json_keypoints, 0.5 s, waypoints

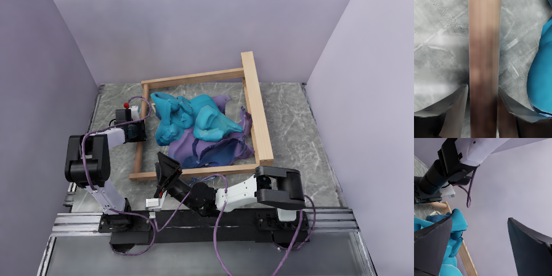R 145 154 256, 54 81 22, 1 -26 96, 74. L 390 299 22, 62 -9 -78, 2 -99 13, 36. Camera -186 3 956, 52 -2 -86, -2 -100 1
{"right": {"points": [80.1, 56.8, 229.6, 145.0, 166.5, 210.1, 145.9, 141.7, 301.0]}, "left": {"points": [316.1, 309.6, 115.4, 390.8, 271.4, 25.2, 389.7, 326.5, 18.1]}}

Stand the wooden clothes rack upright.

{"right": {"points": [80.1, 56.8, 229.7, 145.0, 166.5, 210.4, 145.9, 141.7, 300.8]}, "left": {"points": [323.1, 306.2, 129.8, 399.2, 288.2, 38.3, 398.7, 308.1, 36.1]}}
